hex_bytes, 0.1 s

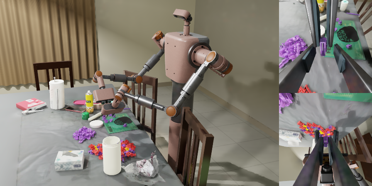R -213 775 1768, 28 71 -64, 92 0 40, 9. L -206 800 1754, -29 70 65, 92 1 39, 37. Camera 950, 0 34 94, 100 0 0

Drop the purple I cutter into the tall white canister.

800800800800800800FFF7F97FC7FE800800800896
